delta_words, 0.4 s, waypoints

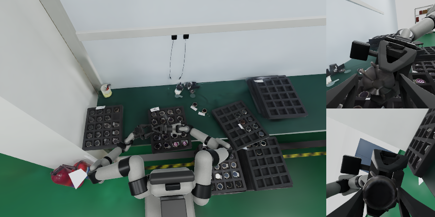R -88 1140 467, -99 -13 -5, -14 91 38, 42. L -98 1135 468, 94 -17 30, 33 17 -93, 53. Camera 1316, -1 87 49, 100 1 0

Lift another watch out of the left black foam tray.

R right 7 close 14 L left 27 down 4 near 7 tipaway 0 open 10
